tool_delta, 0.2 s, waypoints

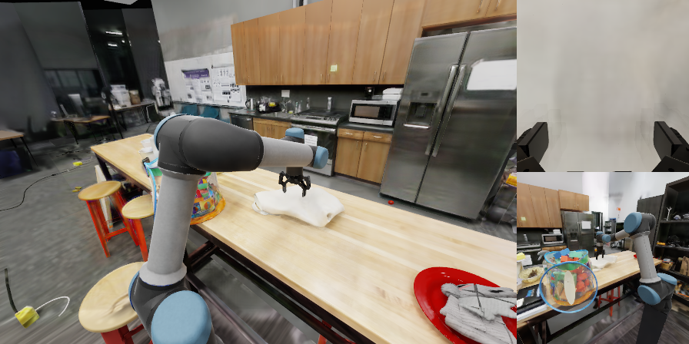R 137 516 835, 0 100 0, 87 0 -48, 85. Camera 588, -3 43 90, 100 6 0

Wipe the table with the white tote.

R500500525500499500499
